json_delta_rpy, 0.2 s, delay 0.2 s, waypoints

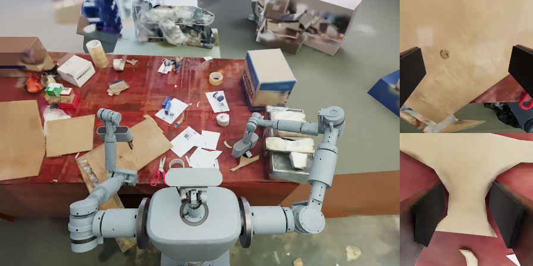R 449 -283 23, -1 -1 -100, -56 83 0, 46. L 471 406 124, 4 -2 -100, -1 -100 2, 88. Camera -180 -7 1188, 57 -2 -82, -2 -100 1

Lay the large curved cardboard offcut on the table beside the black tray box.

{"right": {"position": {"x": -0.3, "y": 1.1, "z": -2.2}, "rotation": {"roll": 0.0, "pitch": 0.3, "yaw": -0.7}, "grip": 0.61}, "left": {"position": {"x": 0.0, "y": 0.1, "z": 0.2}, "rotation": {"roll": 0.0, "pitch": -0.1, "yaw": 0.0}}}
